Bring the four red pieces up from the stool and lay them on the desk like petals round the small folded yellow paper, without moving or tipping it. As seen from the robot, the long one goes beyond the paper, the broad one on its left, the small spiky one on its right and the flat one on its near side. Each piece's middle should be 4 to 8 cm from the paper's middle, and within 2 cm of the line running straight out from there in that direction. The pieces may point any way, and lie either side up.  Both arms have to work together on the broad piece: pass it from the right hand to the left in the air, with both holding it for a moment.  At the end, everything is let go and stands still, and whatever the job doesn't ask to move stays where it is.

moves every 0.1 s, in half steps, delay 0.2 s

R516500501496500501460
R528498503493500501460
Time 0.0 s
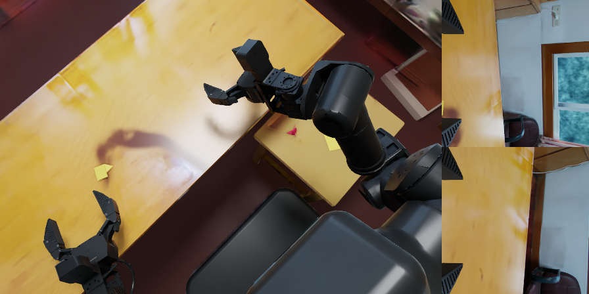C577 R497695346437559550562499579108e593688272 L414698267448527581584500554108e502688148

R561520507489502503460
R582542505484504504463e588482477
R613560505482508499479e607472468
R627564505482508496489
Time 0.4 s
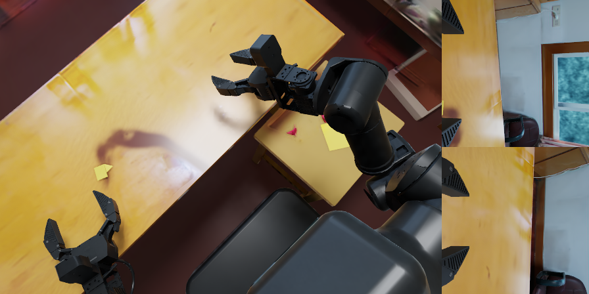C577 R504697346434560545561507579067e598687270 L414698267448527581584500554108e502688148

R631554495482508493500
R634546489482510490500
R633536488486510489500e579454460
R633534485486512486500e580446461
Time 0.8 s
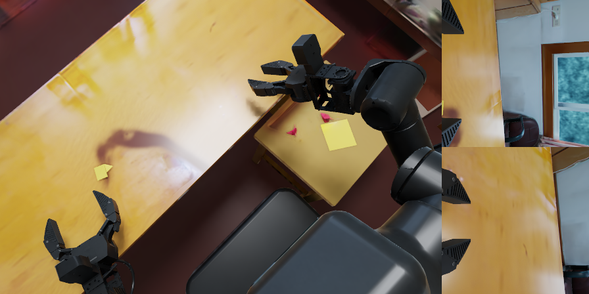C577 R528708345437567540565516575052e617681262 L414698267448527581584500554108e502688148

R634546486484514482500
R630554488483514480500
R612574492481512479500
R598590501480512478500e534468517
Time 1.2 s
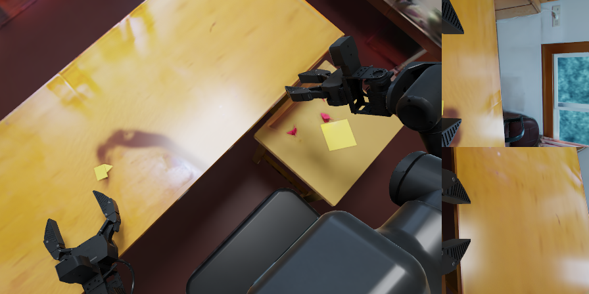C577 R553716342447577537572517567052e630672256 L414698267448527581584500554108e502688148

R581604504479512476500e526476534
R571612505481510476500
R561614507484506479500
R559614508487504479500
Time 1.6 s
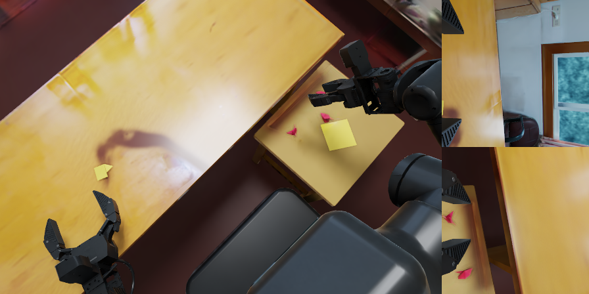C577 R573734343464589530580513558052e635667258 L414698267448527581584500554108e502688148

R561612507490500482500
R564612504493498482500
R562606500494498483500
R551598497496496487500
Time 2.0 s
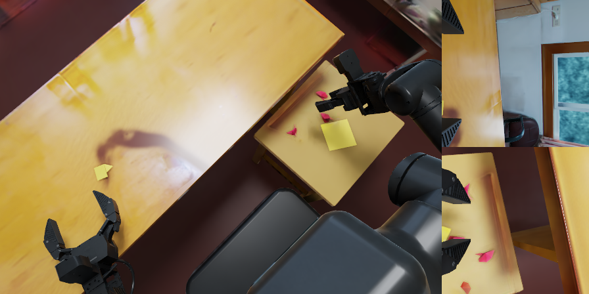C577 R586757346478594524583506555052e635667265 L414698267448527581584500554108e502688148

R535582498499496493500
R524572496
R511552497497498497500
R506538497
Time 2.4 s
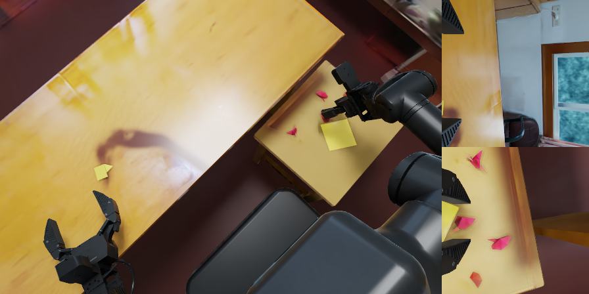C577 R595775346484596522582501557052e634667269 L414698267448527581584500554108e502688148

R499516504
R500506500
hold
hold
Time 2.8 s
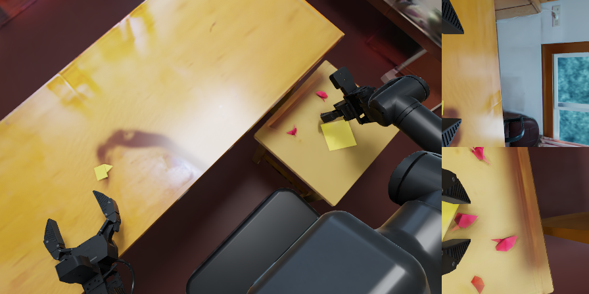C577 R596782345485597521582500557052e632669271 L414698267448527581584500554108e502688148

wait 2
R500516500501502499500
R501532499
R499540493
R497538494
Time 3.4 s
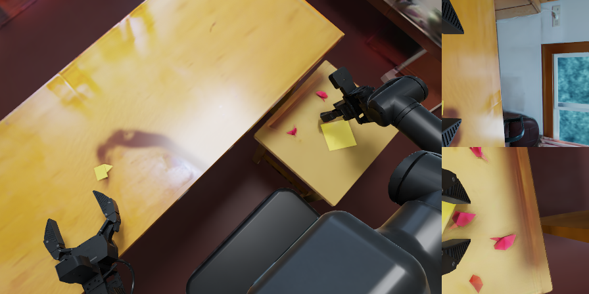C577 R596784346486597522582499557052e631669271 L414698267448527581584500554108e502688148

R497532497
R497526497
R497518497
R499516496
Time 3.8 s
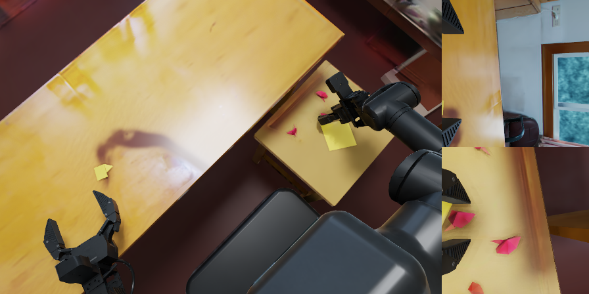C577 R596790346486597522582499557052e628672272 L414698267448527581584500554108e502688148

R499510496
R499504496
hold
hold
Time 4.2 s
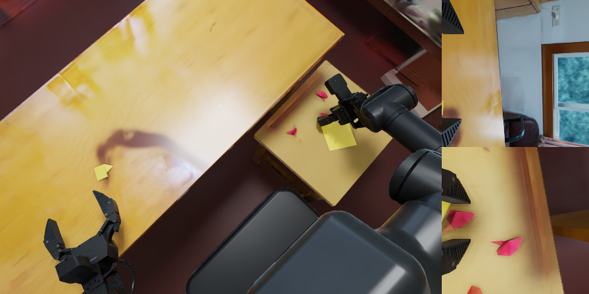C577 R596793346486597522582499557052e627673272 L414698267448527581584500554108e502688148

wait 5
R497500500501500501461
R496500499501500501461
R499500499500500500470
R501500496499500499488
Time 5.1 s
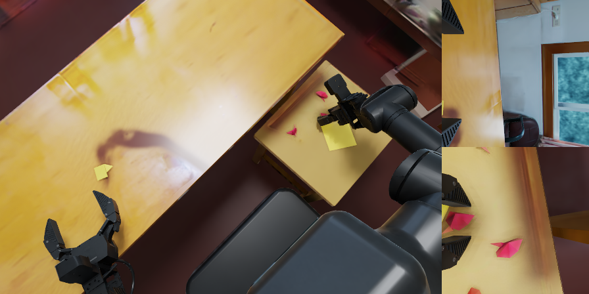C577 R596793346485596522582500557034e627673272 L414698267448527581584500554108e502688148

R500490497500500500488
R500482497500500500488
R504466501
R503452503
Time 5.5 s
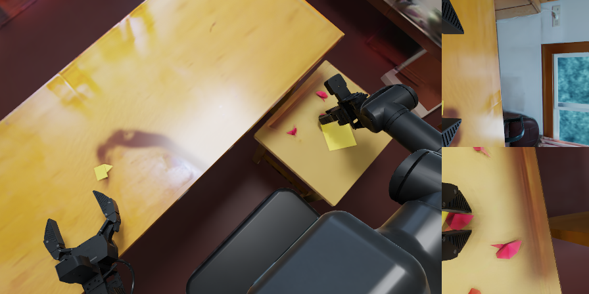C577 R595791345485597522582500557026e628672272 L414698267448527581584500554108e502688148

R504466504
R504488504
R504500499
R501498501
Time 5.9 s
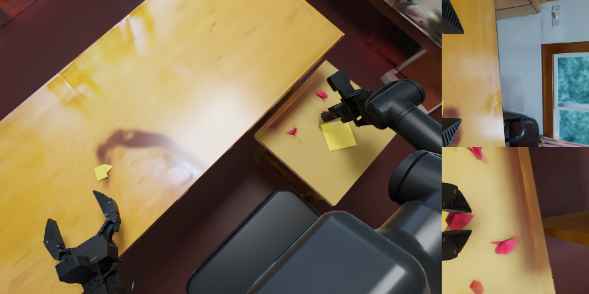C577 R595785345485596522582500557026e631670270 L414698267448527581584500554108e502688148

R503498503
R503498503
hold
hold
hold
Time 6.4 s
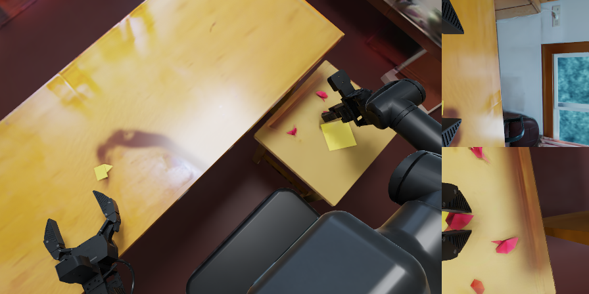C577 R596785345486597522582500557026e631670270 L414698267448527581584500554108e502688148

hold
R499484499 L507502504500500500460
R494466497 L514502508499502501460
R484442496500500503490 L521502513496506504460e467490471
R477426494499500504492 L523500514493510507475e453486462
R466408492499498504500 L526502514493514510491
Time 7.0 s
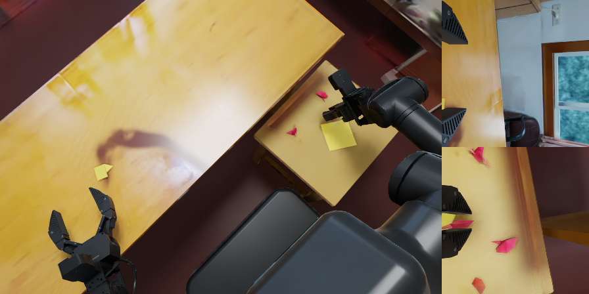C577 R595780344485597521582500557018e633669269 L415698268448528581584501554080e501688148

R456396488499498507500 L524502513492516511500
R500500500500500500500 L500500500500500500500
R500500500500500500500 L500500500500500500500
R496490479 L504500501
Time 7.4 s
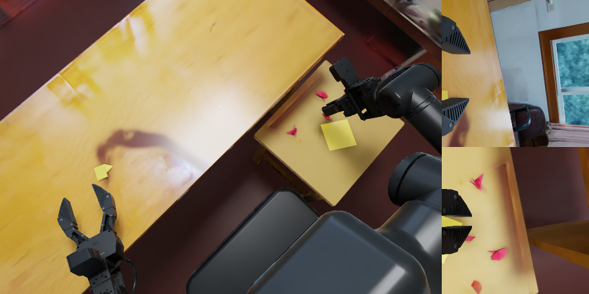C577 R589764343482596521582503557013e636666267 L419698270453528583588509547063e494686142

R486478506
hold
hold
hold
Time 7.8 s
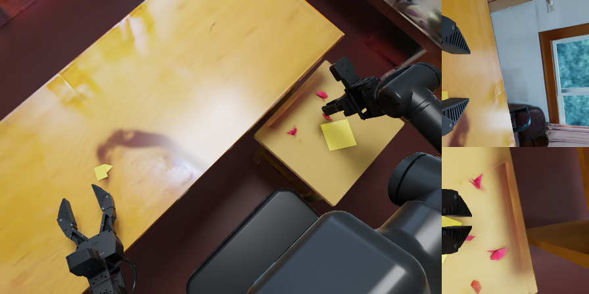C577 R588763342482596519582504557013e636666268 L419698270453528583588509547063e494686142

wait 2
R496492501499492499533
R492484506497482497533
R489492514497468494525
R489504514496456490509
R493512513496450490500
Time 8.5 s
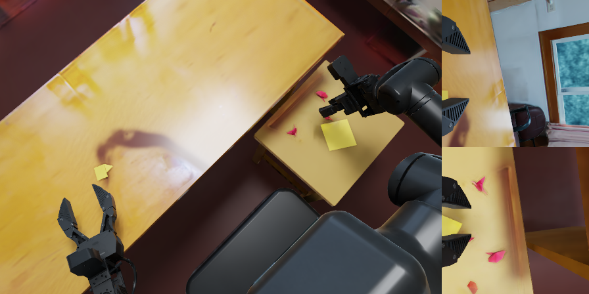C577 R587762343481597516576504564041e637663272 L419698270453528584588509546063e494686142

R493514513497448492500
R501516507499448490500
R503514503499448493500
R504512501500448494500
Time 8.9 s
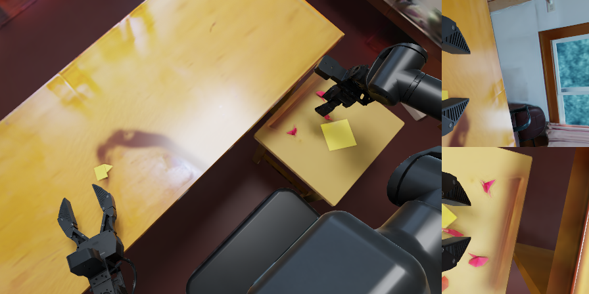C577 R584764346482598508549502587046e639653287 L419698270453528584588509546063e494686142

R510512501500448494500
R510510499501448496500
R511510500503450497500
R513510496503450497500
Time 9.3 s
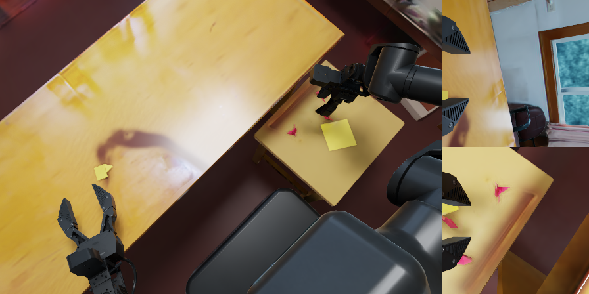C577 R583765347482598502513501599046e638644297 L419698270453528584588509546063e494686142

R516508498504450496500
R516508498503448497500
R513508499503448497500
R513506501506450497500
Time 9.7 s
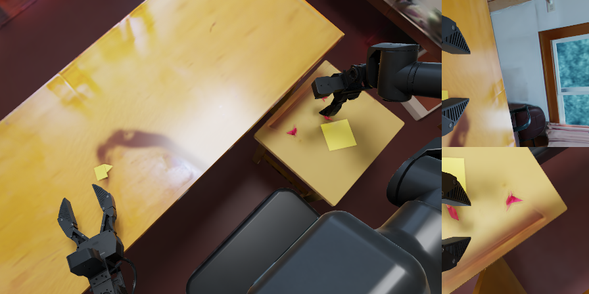C577 R585767346483599498476498597046e636639302 L419698270453528584588509546063e494686142

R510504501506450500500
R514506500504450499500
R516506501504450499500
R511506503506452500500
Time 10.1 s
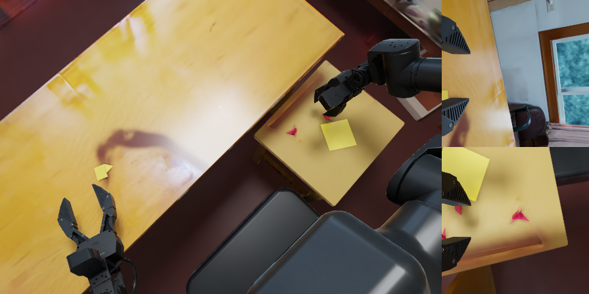C577 R586768345485599496441495581046e635638305 L419698270453528584588509546063e494686142

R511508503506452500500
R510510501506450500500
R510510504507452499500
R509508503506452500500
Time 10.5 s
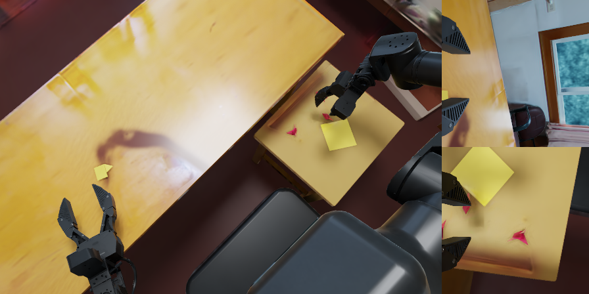C577 R589770345487599494415492553046e632641306 L419698270453528584588509546063e494686142

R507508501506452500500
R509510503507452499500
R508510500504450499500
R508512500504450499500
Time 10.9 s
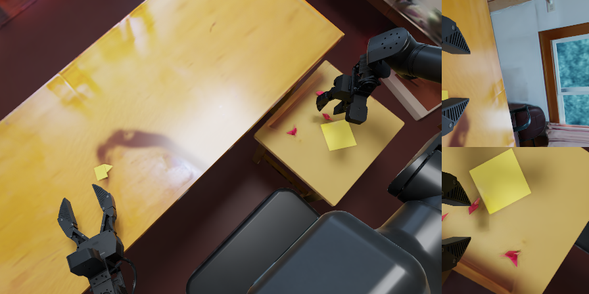C577 R592772345490599495402491518046e629644307 L419698270453528584588509546063e494686142

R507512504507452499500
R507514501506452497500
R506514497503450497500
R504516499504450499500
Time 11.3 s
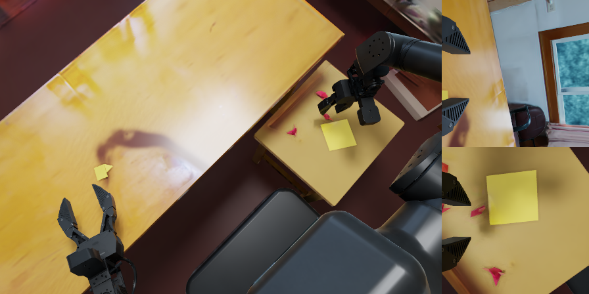C577 R594775344494600496402493481046e626646309 L419698270453528584588509546063e494686142

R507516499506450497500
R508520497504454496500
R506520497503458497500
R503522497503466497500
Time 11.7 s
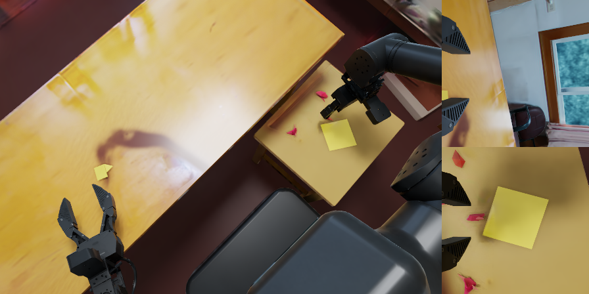C577 R597779344498600498416497446046e623647310 L419698270453528584588509546063e494686142

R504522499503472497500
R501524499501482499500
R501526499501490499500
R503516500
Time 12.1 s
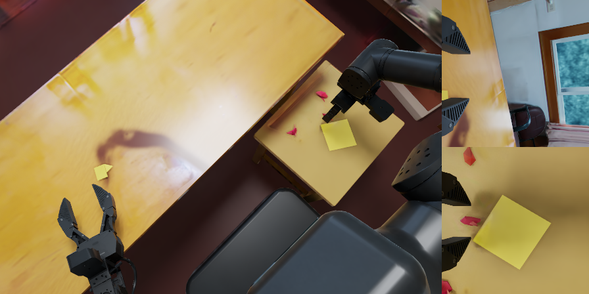C577 R598783344500600499431499428046e622649310 L419698270453528584588509546063e494686142

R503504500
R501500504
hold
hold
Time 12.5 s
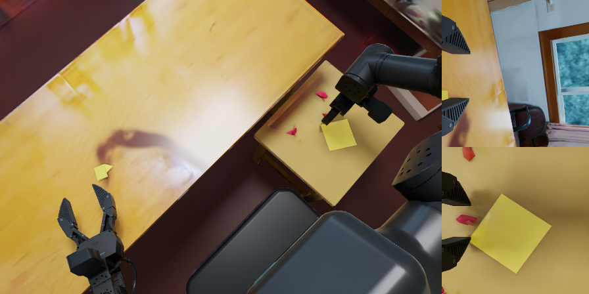C577 R598786344500600500433500426046e620652310 L419698270453528584588509546063e494686142

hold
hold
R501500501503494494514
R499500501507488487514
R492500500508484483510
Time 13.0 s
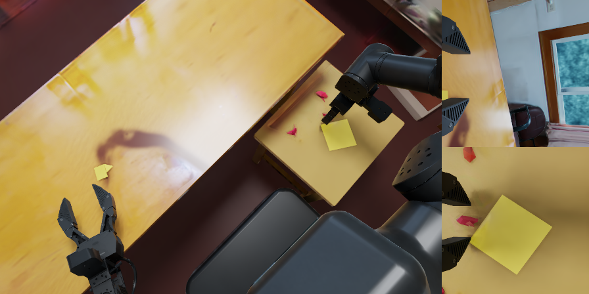C577 R598786344501600500433501425047e620652310 L419698270453528584588509546063e494686142

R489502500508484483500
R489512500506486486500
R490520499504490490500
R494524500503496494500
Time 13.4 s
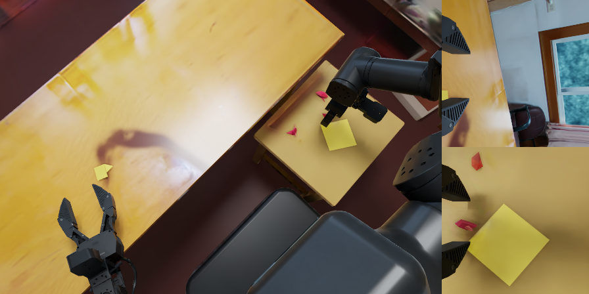C577 R599786345513599507442514419059e617654310 L419698270453528584588509546063e494686142

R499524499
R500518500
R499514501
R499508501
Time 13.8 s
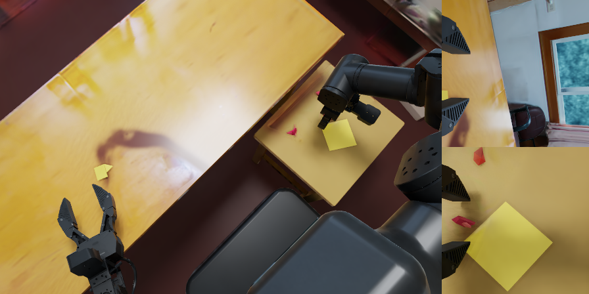C577 R598791344517598509446517418059e613658309 L419698270453528584588509546063e494686142

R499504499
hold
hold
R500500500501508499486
